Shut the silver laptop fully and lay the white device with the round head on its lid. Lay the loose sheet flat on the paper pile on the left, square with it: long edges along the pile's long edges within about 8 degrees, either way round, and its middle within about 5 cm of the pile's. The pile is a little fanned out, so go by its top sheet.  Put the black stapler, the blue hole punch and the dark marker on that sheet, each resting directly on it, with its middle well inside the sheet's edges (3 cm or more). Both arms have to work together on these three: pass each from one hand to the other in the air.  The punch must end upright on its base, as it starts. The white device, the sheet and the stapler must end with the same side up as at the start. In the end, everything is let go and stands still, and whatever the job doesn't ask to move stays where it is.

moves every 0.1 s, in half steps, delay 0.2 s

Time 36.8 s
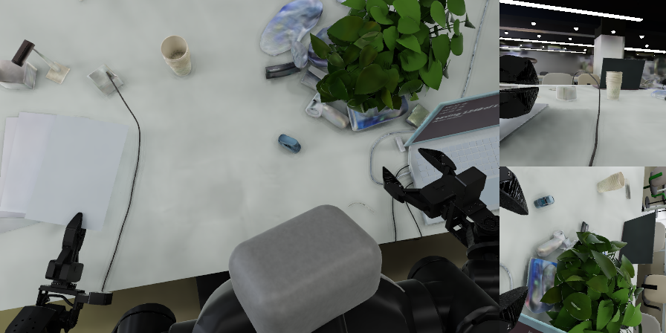C580 R590724298463557573589501545093e609683167 L391757266516510598502599490001e422692165

L413502534496494504500e456500577
L416496526496494504500e463492568
L423490519496494504500e466488562
L429484515498492504500e472486550
L443482510498494504500e479486537
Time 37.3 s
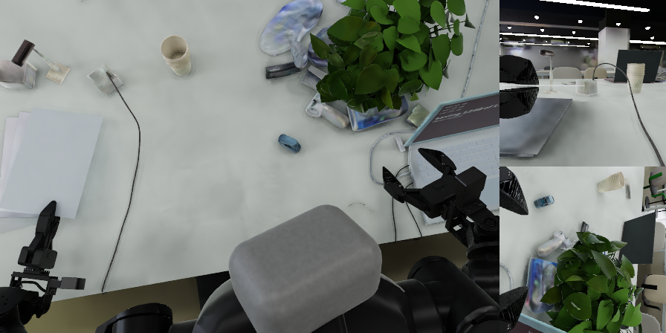C580 R590724298463557573589501545093e609683167 L369759274512514598500599486001e411693185

L458488503498496502500e484490527
L472488502e491492515
L488496501e498496502
Le501500492
Le503500490
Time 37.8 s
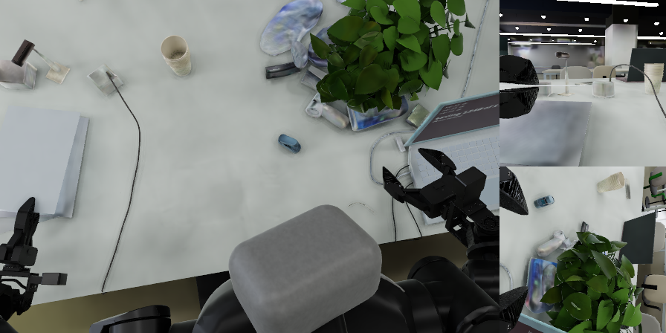C580 R590724298463557573589501545093e609683167 L360756275508515598499599485001e406690193

Le503500488
Le503500488
L498504502498498500500e503502490
L498510502494498502500e503502492
L502516502494500502500
L502520502494500500500
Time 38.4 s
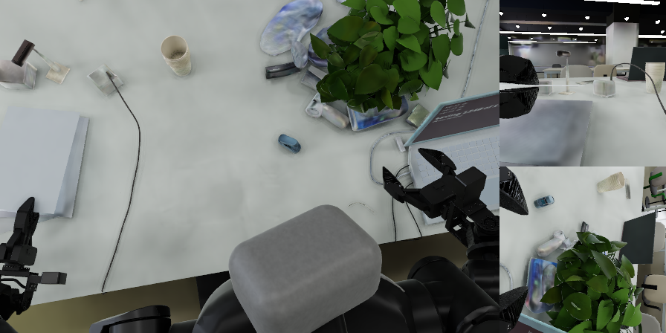C580 R590724298463557573589501545093e609683167 L360757275508517598498599483001e406690193

L502524504492500499500
L502526502490500501500
L502516502494500500500
L502512502492500499514
L500518500488500501506
